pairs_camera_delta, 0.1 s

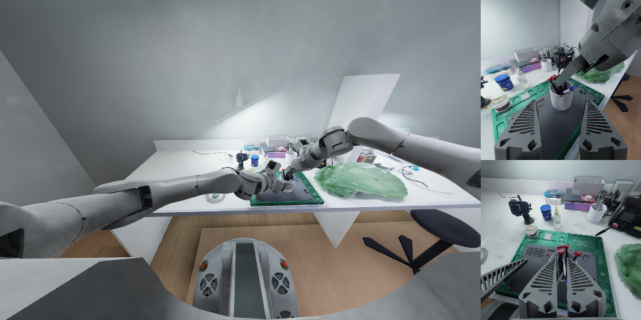R 269 70 745, -13 40 91, 98 -10 18, 23. L 215 112 706, 57 11 81, 75 33 -57, 118. Base. Camera 577, 0 -87 -50

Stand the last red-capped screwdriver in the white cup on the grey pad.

R: grip=+1 | L: position x=+0 y=+0 z=+0 rotation rx=+0.1 ry=+0.0 rz=+0.0 grip=+1 | base forward=+0 left=+0 turn_left=+0.0
